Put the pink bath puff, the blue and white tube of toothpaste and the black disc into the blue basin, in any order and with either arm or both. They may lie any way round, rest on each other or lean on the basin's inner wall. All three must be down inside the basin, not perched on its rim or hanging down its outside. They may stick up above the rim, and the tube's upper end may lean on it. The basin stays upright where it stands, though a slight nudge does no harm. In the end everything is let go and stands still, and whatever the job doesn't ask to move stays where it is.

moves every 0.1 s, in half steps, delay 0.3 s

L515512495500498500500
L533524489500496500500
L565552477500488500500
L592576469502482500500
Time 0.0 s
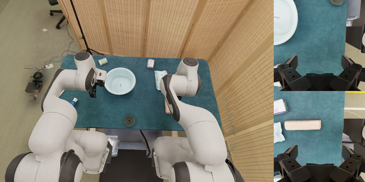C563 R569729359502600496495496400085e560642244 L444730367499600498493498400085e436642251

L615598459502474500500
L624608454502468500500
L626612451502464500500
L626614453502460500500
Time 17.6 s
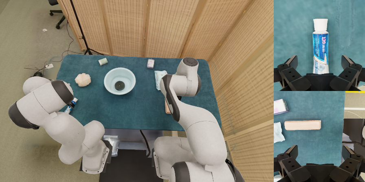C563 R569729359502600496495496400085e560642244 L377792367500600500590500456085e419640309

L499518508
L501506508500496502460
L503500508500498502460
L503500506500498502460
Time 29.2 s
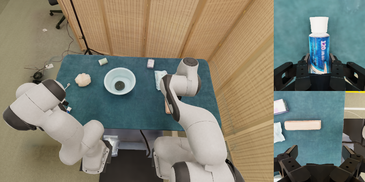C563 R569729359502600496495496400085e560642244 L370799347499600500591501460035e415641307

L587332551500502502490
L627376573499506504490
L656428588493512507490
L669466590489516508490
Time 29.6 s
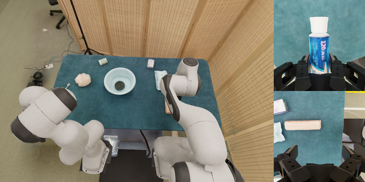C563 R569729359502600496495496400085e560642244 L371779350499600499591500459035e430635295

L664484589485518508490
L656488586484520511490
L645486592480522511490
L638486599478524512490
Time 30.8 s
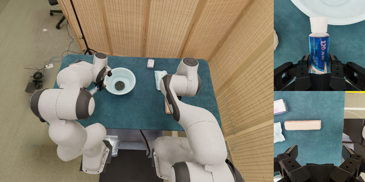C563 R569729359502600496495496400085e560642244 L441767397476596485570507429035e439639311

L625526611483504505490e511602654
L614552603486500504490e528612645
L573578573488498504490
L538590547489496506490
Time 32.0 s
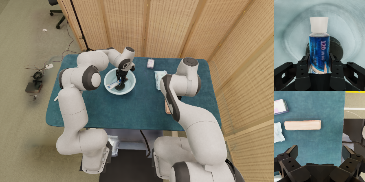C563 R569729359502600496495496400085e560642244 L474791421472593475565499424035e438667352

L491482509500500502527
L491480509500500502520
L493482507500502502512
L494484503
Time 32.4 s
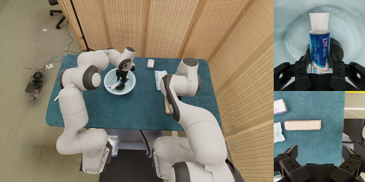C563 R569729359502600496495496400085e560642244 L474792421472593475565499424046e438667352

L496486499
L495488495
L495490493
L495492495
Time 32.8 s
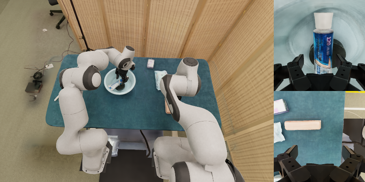C563 R569729359502600496495496400085e560642244 L474791423472593476566500425062e438667352

L495496495
L497498496
L499500496
L501502496
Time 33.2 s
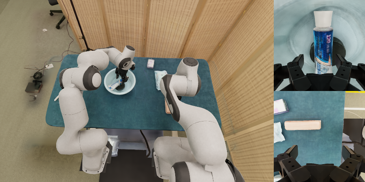C563 R569729359502600496495496400085e560642244 L473789423471593476565500424062e439667352

L501502496
L501502496
L501502496
L501502496
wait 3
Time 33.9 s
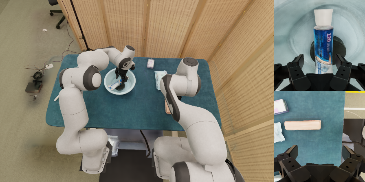C563 R569729359502600496495496400085e560642244 L473789423471592476564500423062e439667351

hold
hold
L500476502500498500523
L500454500500498500523
L480414503500500500520
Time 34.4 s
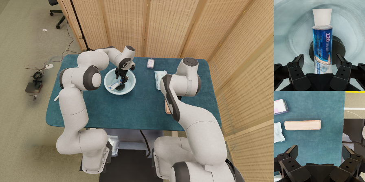C563 R569729359502600496495496400085e560642244 L473789422471592475564500424062e439666351

L462382506500502498512
L413392512494506491500
L371414517489510484500
L337456518483514472500
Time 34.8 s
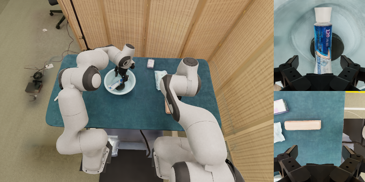C563 R569729359502600496495496400085e560642244 L473783423471593475565500424083e438664349

L324490516478516465500
L326510516475518459500e418520505
L335516519475520457500e420538519
L343514529477522455500
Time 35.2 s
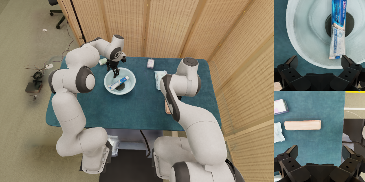C563 R569729359502600496495496400085e560642244 L454770427477593473561492421085e432657343

L348514539478524453500
L347516545480522453500
L344520548482520452500
L352524548485516458500
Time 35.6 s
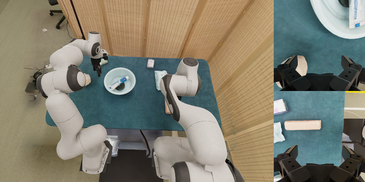C563 R569729359502600496495496400085e560642244 L426769427492593463549472417085e420660342

L360524549488512461500
L394524545491508471500
L422524541493504479500
L458522531496502486500
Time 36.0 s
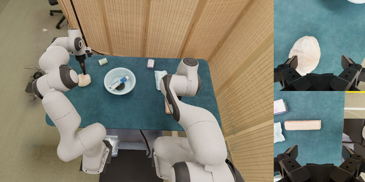C563 R569729359502600496495496400085e560642244 L402769430506590456533457416085e409670347

L479518524496500490500
L491516518
L496512513
L498510511
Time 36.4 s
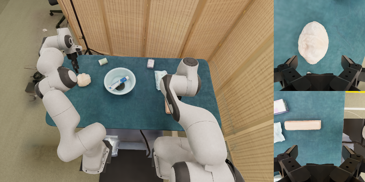C563 R569729359502600496495496400085e560642244 L390771434514587453525451416085e404681352

L495512509
L493512507
L491508508
L491502506
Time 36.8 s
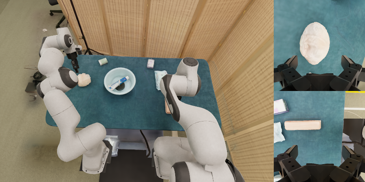C563 R569729359502600496495496400085e560642244 L390771435514587452525450417085e404684353

L494496503
L498494502
L500494500
hold
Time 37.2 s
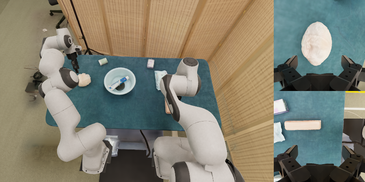C563 R569729359502600496495496400085e560642244 L389773436516586452525449417085e404687355

hold
L499500496
L499500496
L499500496
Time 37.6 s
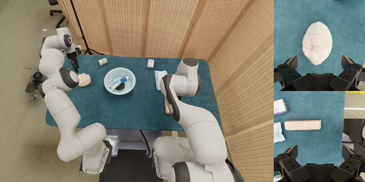C563 R569729359502600496495496400085e560642244 L389773436515586452525450417085e404687355

L499500496
L501500496
L499500496
L499500496
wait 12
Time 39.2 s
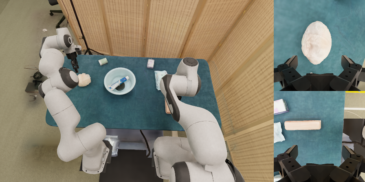C563 R569729359502600496495496400085e560642244 L389772436515586452525450417085e404687355

L507522495
L512542488
L519568477
L522584470
L520586462
L518582459
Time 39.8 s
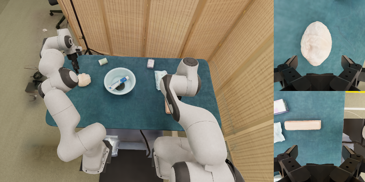C563 R569729359502600496495496400085e560642244 L390775435515586452524449417085e403686354

L512564464
L509548470
L507536479
L505530483
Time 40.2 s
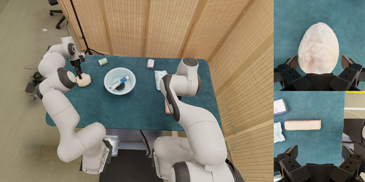C563 R569729359502600496495496400085e560642244 L393788429516586451524449418085e401685353

L503520491
L502512498
L500508502505500503460
L499506504503500504460
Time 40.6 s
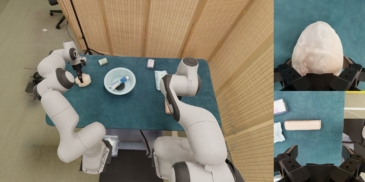C563 R569729359502600496495496400085e560642244 L394794425516586451524448418085e400684351

L499506504502500502460
L499510504502500502460
L499510506502498502460
L499510506502498502460
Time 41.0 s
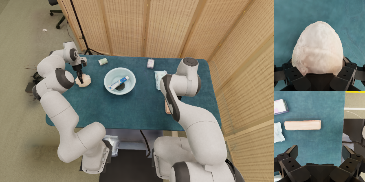C563 R569729359502600496495496400085e560642244 L394794424515586451524449417074e400683351

L499508506
L499508506
L499508506
L499508506
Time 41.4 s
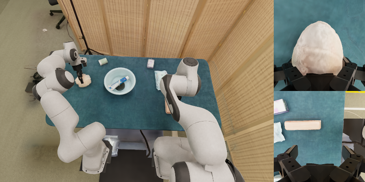C563 R569729359502600496495496400085e560642244 L394795424515586451525449418074e400683351

L499508506
L499508506
L499506506
L499506506
L499506506
L499508506
L499508506
L499508506
L499484506
L499460506
L499414506509498503490
L501368504513496504490
L532338497519494507490
L561324488524492508490
L613364474528490512490
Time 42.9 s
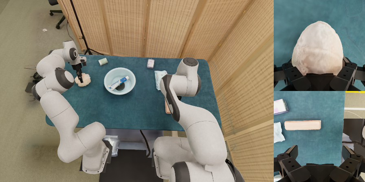C563 R569729359502600496495496400085e560642244 L394791425514587453526451417074e401679349

L652410461529490514490
L676456451531488513490
L684482446531488513490e610394413
L680492447531486513490e613410419
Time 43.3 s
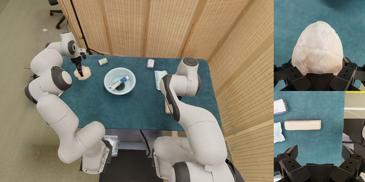C563 R569729359502600496495496400085e560642244 L402769428511593466531464412074e406663339

L673488452531486513490
L672482458531488513490
L671478464530488511490
L673476468524490508490
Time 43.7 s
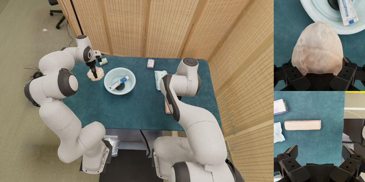C563 R569729359502600496495496400085e560642244 L430768423506598482538481410074e419649329

L674478472519492505490
L667496479512494502490
L660514484508496501490
L621542495
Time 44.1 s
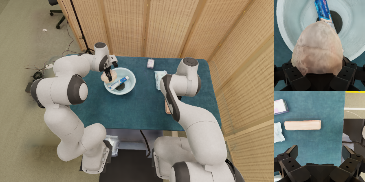C563 R569729359502600496495496400085e560642244 L457768417501600496543496410074e431643322

L588564504
L551570512
L526566520
L512556522
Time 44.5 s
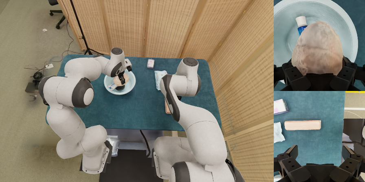C563 R569729359502600496495496400085e560642244 L479770412499600501545501410074e437643322

L510546525e503530546
L512526524e507522533
L516512524
L516500524
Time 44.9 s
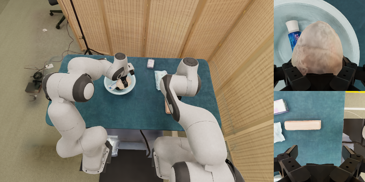C563 R569729359502600496495496400085e560642244 L482780411500600500545500411074e436646329

L514494526
L512494526
L512494526
L512496522
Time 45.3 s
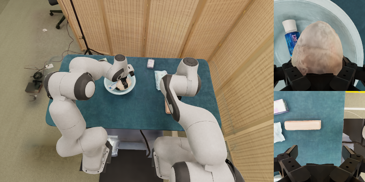C563 R569729359502600496495496400085e560642244 L482783411500600500545500411074e437648331

L508500513
L503502506
hold
L495502497
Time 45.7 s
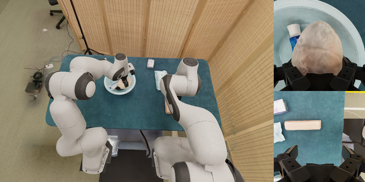C563 R569729359502600496495496400085e560642244 L484782414501600502545501411074e437648332

L495498497
L497496496
L497496496
L500496498
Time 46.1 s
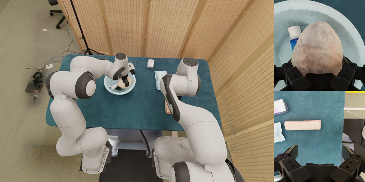C563 R569729359502600496495496400085e560642244 L484783415501600501545500411074e437649333

L500496498
L500496498
L500496498
L500496498
L500496498
L500496498
L500498498
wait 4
L499500496500500500514
L499500496500500500511
L499500496500500500511
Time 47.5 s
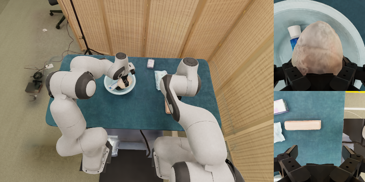C563 R569729359502600496495496400085e560642244 L484782415501600500545500411074e437649333

L497500496500500500506
hold
hold
hold
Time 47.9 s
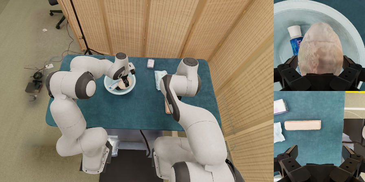C563 R569729359502600496495496400085e560642244 L484782415501600500545500411085e437649333

hold
hold
hold
hold
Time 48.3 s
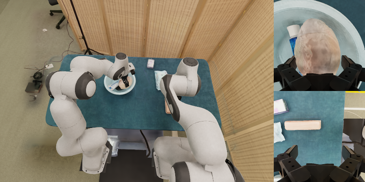C563 R569729359502600496495496400085e560642244 L484782414500600500545500411085e437649333

L500482502
L500462502
L500428502
L500400500
L500384498
L498382500
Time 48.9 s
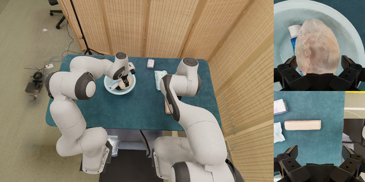C563 R569729359502600496495496400085e560642244 L484780414500600501546501411085e437648331

L500402498
L500426500
L502458500
L504480501
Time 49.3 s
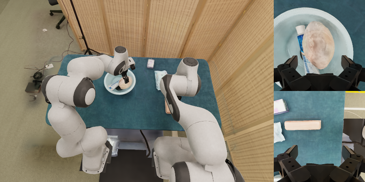C563 R569729359502600496495496400085e560642244 L484765414500600501546501411085e439643322

L504494501495502497500
L507498503495502495500
L507498505
L507498507
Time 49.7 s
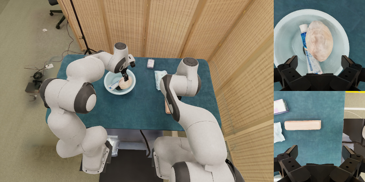C563 R569729359502600496495496400085e560642244 L483758414498600502546503411085e441640316

L507500505
L505502503
L504504501
L502504502
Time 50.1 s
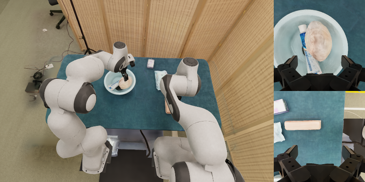C563 R569729359502600496495496400085e560642244 L483757414500600501546501411085e441640316

hold
hold
hold
hold
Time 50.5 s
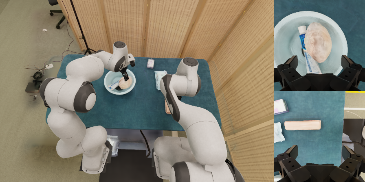C563 R569729359502600496495496400085e560642244 L484758414501600500545500411085e441640317

hold
hold
hold
hold
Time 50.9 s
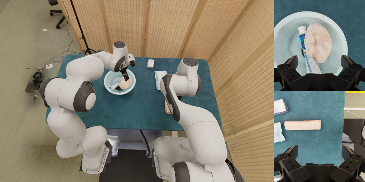C563 R569729359502600496495496400085e560642244 L484758414501600500545499411085e440641318

hold
hold
hold
hold
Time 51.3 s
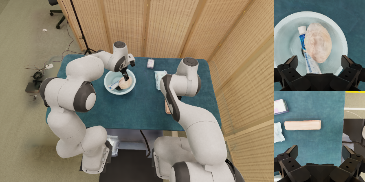C563 R569729359502600496495496400085e560642244 L484758414501600500545499411085e440641318

hold
hold
hold
hold
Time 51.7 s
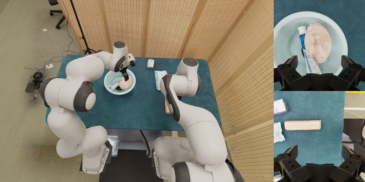C563 R569729359502600496495496400085e560642244 L484758414501600500545499411085e440641318

done
